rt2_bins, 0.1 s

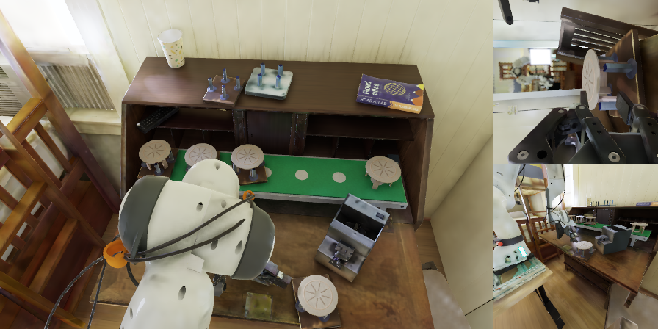R 288 -288 65, -45 -88 -16, 8 15 -99, 40. Camera -18 -202 947, 64 -1 -77, -6 -100 -4

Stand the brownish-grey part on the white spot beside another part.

0 128 128 128 128 128 128 138
